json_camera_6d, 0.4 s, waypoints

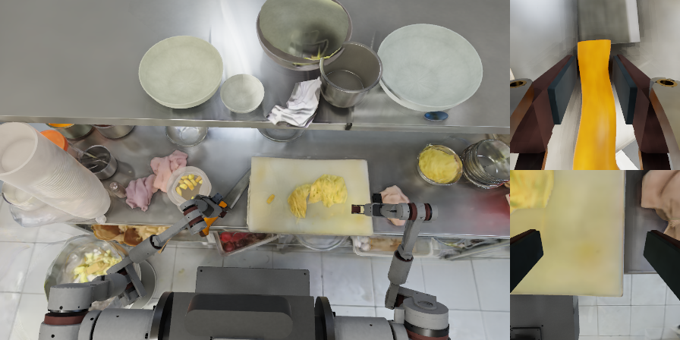R 400 143 1228, 2 10 99, 100 5 -2, 78. L -134 143 1325, 21 12 97, 76 61 -24, 30. Camera 1304, -1 -36 -93
{"right": {"position": [0.400, 0.143, 1.228], "rotation": [0.054, -0.993, 0.102, 0.998, 0.052, -0.023], "gripper": 0.078}, "left": {"position": [-0.134, 0.143, 1.325], "rotation": [0.618, -0.785, -0.035, 0.758, 0.607, -0.239], "gripper": 0.030}}

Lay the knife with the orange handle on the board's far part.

{"right": {"position": [0.400, 0.143, 1.228], "rotation": [0.054, -0.993, 0.101, 0.998, 0.052, -0.023], "gripper": 0.078}, "left": {"position": [-0.145, 0.131, 1.328], "rotation": [0.460, -0.888, 0.003, 0.874, 0.452, -0.181], "gripper": 0.000}}
